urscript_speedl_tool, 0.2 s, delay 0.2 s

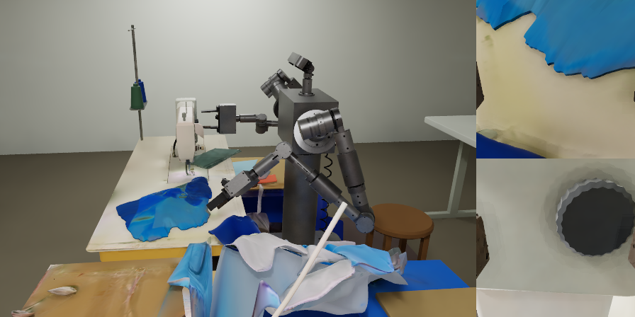R -172 539 2052, -99 0 -11, 0 100 0, 73. L -77 638 1285, -77 64 -6, 25 37 89, 78. Camera 951, 0 34 94, 100 0 0

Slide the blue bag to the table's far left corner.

speedl(in_tool([0.001, -0.006, 0.005, -0.02, 0.01, 0.03]), a=5) # right
rq_move(58) # right
speedl(in_tool([0.000, 0.000, 0.000, 0.00, 0.00, 0.00]), a=5) # left
rq_move(0) # left
